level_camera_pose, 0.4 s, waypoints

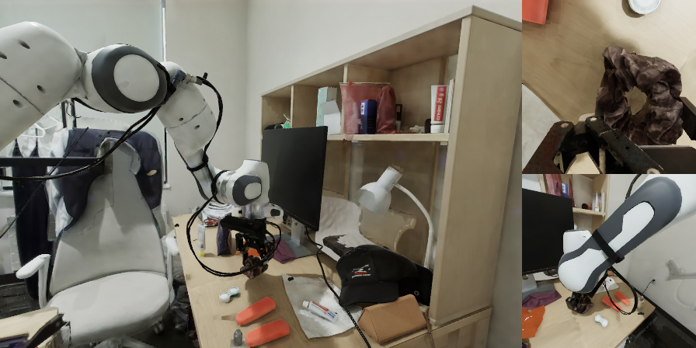R -14 407 790, 1 100 -1, -83 1 56, 69. Camera 461, 0 13 99, 100 -2 0
R497602448501600499417501556069

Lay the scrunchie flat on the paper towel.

R526603438499600499458500591029
